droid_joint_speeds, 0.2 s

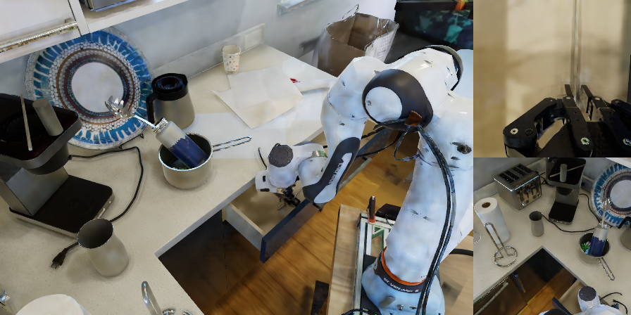R joints -35 16 3 -149 -62 162 -35, 352 -218 -141, -7 -28 -96, -89 46 -7, 19. Camera 295 501 824, 22 -65 -72, -95 -32 0

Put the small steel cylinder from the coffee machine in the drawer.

[-0.11, -0.69, 0.26, -0.24, 1.03, -0.30, -0.93, 0.79]
